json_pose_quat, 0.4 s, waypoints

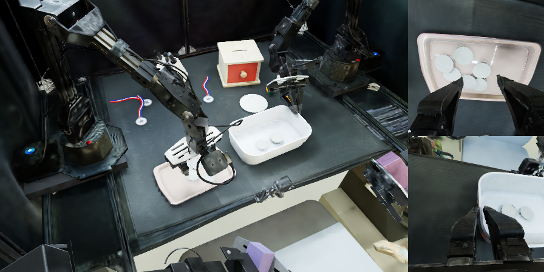R -144 -167 72, -86 8 -51, -3 98 20, 5. L -196 208 50, -2 -3 -100, -21 98 -3, 53. Camera -635 377 680, 62 -28 -73, -41 -91 0
{"right": {"position": [-0.144, -0.167, 0.072], "rotation": [0.488, 0.062, -0.867, -0.083], "gripper": 0.005}, "left": {"position": [-0.196, 0.208, 0.050], "rotation": [0.010, 0.107, -0.994, 0.014], "gripper": 0.053}}

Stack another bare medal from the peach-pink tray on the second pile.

{"right": {"rotation": [0.486, 0.064, -0.868, -0.080], "gripper": 0.000}, "left": {"position": [-0.193, 0.215, 0.038], "rotation": [-0.007, 0.111, -0.994, -0.001], "gripper": 0.054}}
